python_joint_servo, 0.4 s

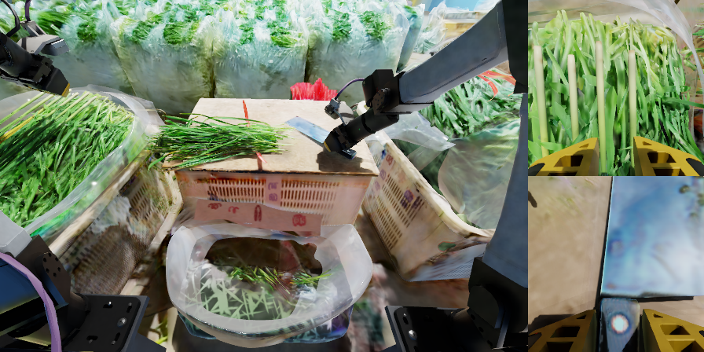R joints 6 120 73 -11 -26 -31, 469 -183 27, 43 47 -77, 71 -71 -4, 25. L joints 32 114 108 -58 16 40, 430 516 189, 50 -1 -87, -18 -98 -9, 18. Camera -73 -1 404, 72 2 -69, 4 -100 0
right.servo_j([0.099, 2.088, 1.270, -0.199, -0.445, -0.547])
right.gripper.move(0.025)
left.servo_j([0.557, 1.995, 1.888, -1.015, 0.276, 0.697])
left.gripper.move(0.018)

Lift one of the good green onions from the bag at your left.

right.servo_j([0.042, 1.991, 1.339, -0.369, -0.481, -0.605])
right.gripper.move(0.000)
left.servo_j([0.557, 1.995, 1.887, -1.015, 0.276, 0.697])
